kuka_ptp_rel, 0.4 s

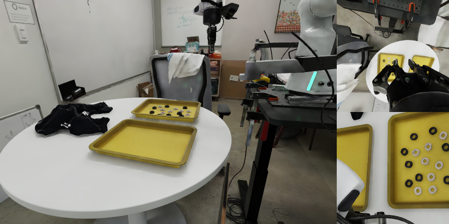R joints 4 -12 -6 -150 8 134 -13, 403 7 314, -7 12 -99, -9 99 13, 39. Camera 403 872 342, 21 -91 -36, -97 -22 -1

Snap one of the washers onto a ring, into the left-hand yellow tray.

PTP_REL {A1 -0.47, A2 10.95, A3 -0.13, A4 7.18, A5 0.93, A6 4.58, A7 2.34}
GRIP(37.8)
